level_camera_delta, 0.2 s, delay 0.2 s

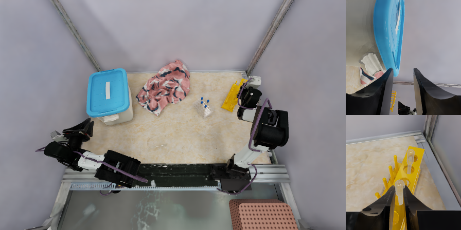R 407 718 578, 22 14 97, 98 1 -22, 10. L -446 644 323, -5 7 100, 1 -100 7, 28. Camera 859, -3 87 48, 100 3 0

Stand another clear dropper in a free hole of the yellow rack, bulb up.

R500506500505500500490 L500500500500500500501
